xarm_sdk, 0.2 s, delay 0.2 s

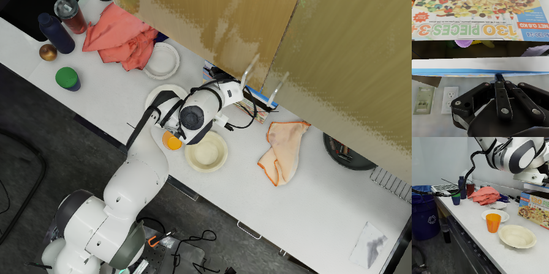R 772 -204 224, 73 -13 -67, 21 98 3, 0. Camera 295 -286 1460, 19 7 -98, 36 -93 0
arm.set_servo_cartesian([772.3, -204.0, 223.9, 177.4, 48.1, 166.2])
arm.set_gripper_position(2)

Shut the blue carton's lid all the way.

arm.set_servo_cartesian([765.7, -209.4, 187.9, 180.3, 43.5, 169.2])
arm.set_gripper_position(0)
